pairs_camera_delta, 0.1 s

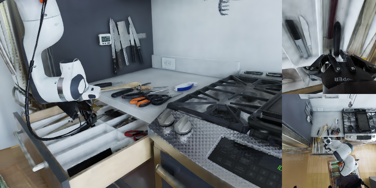R -250 148 956, 10 82 57, -70 -35 62, 39. Camera 321, -7 -94 -33

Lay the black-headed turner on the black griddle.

position x=-1 y=-2 z=-2 rotation rx=+0.0 ry=+0.1 rz=+0.1 grip=+1
